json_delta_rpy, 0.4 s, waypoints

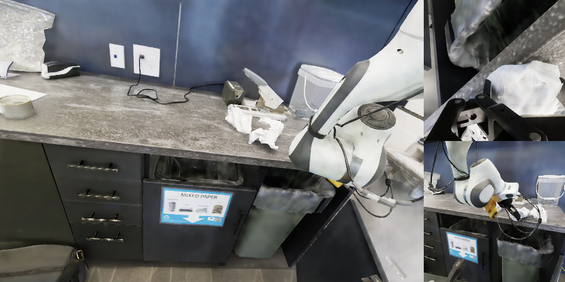R 593 -222 28, 53 -41 -75, 79 56 25, 75. Camera 121 341 391, 81 -25 -53, -18 -97 18

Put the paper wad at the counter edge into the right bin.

{"arm": {"position": {"x": -10.3, "y": 2.1, "z": 36.3}, "rotation": {"roll": 0.0, "pitch": 0.6, "yaw": 0.1}, "grip": 0.40}}
